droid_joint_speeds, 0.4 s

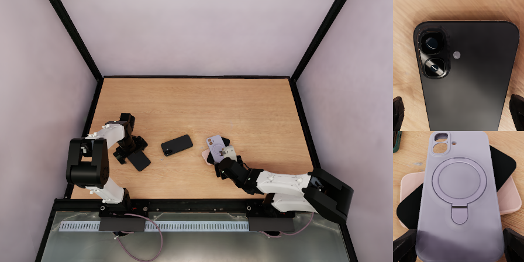R joints 59 68 16 2 27 28, 204 -122 43, 70 24 -68, 34 -94 2, 76. L joints -1 93 48 -47 0 -45, 244 300 20, -1 1 -100, 69 -73 -2, 93. Camera -162 10 962, 49 -1 -87, 0 -100 1

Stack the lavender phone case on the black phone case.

[0.00, 0.01, 0.00, 0.00, 0.01, 0.00, 0.62, 0.00, 0.01, 0.00, 0.01, 0.00, 0.00, 0.00]
